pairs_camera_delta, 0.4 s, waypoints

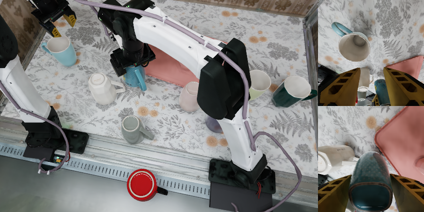R -83 -129 686, -11 27 96, 85 -47 23, 71. L -319 -261 712, 11 40 91, 67 -71 23, 46. Camera 701, 0 -41 -91

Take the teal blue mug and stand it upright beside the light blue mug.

R: position x=+20 y=-11 z=-56 rotation rx=-1.2 ry=-6.1 rz=+9.3 grip=-40 | L: position x=+50 y=+30 z=-13 rotation rx=+1.0 ry=+16.1 rz=-0.5 grip=+1
